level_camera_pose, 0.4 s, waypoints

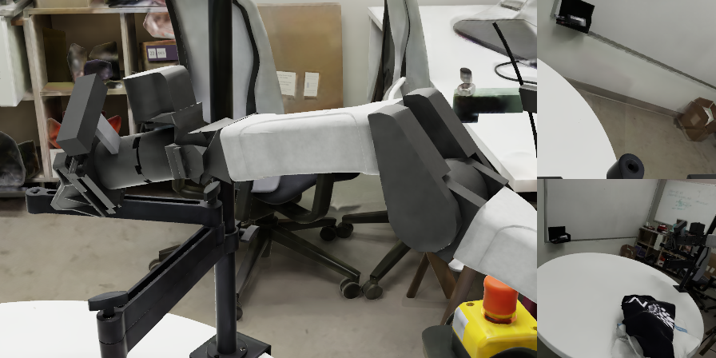R -251 398 870, -93 27 26, 9 -50 86, 20. Camera 523, 0 39 92, 100 0 0
R437600467407527526509450586020

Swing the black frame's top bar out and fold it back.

R439601469409531527510454588038
